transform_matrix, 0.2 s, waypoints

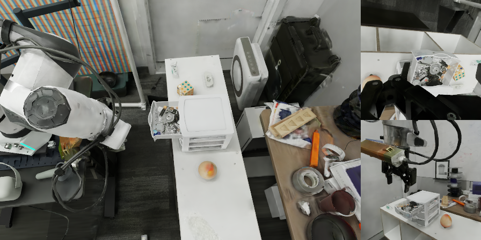R 427 -110 623, 11 33 -94, -22 93 31, 88. Camera 593 -421 1263, 3 45 -89, 100 -6 0
matrix: -0.971 -0.217 0.106 0.427 -0.171 0.927 0.333 -0.110 -0.170 0.305 -0.937 0.623; gripper: 0.088

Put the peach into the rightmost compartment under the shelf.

matrix: -0.944 -0.179 0.277 0.487 -0.088 0.946 0.312 -0.132 -0.318 0.270 -0.909 0.561
